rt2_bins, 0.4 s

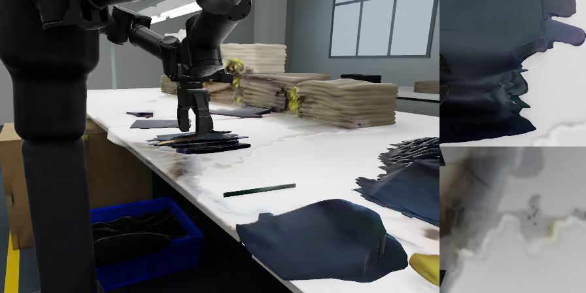R 315 -124 89, 0 0 -100, 0 -100 0, 94. L 484 104 71, 34 0 -94, -1 -100 0, 9. Camera -81 -972 300, 48 84 -24, 87 -49 1

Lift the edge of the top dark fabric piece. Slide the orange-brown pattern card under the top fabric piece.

0 128 128 128 128 128 128 0 128 122 119 128 128 128 255
